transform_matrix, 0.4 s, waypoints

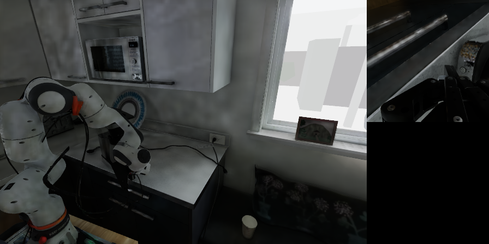R 407 -44 203, 30 68 -67, 27 61 74, 0. Camera -299 -721 885, 86 35 -37, 37 -93 -2
matrix: -0.912 0.275 0.305 0.407 0.410 0.613 0.675 -0.044 -0.002 0.741 -0.672 0.203; gripper: 0.000

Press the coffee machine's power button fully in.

matrix: -0.915 0.266 0.302 0.422 0.402 0.613 0.680 -0.023 -0.004 0.743 -0.669 0.203
